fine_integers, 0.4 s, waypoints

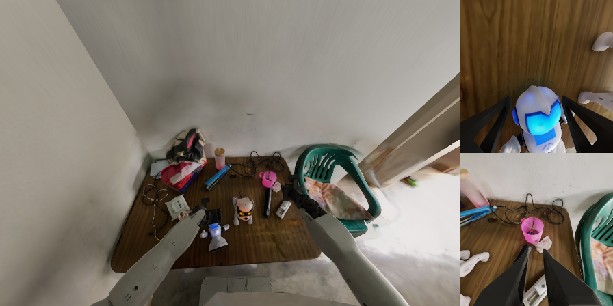R 552 -255 178, 84 14 -53, 17 -99 1, 25. L 417 153 43, 23 -17 -96, 15 -97 21, 89. Base. Camera 158 58 865, 69 -1 -73, 0 -100 1
55206,-25532,17844,-26746,-2334,-14832,2534,41696,15259,4268,29198,2518,3251,8858,0,0,0

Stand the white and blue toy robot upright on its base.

55170,-25491,17920,-26711,-2339,-14824,2606,41696,15259,4268,29185,2504,3234,8749,-12,-2,-1
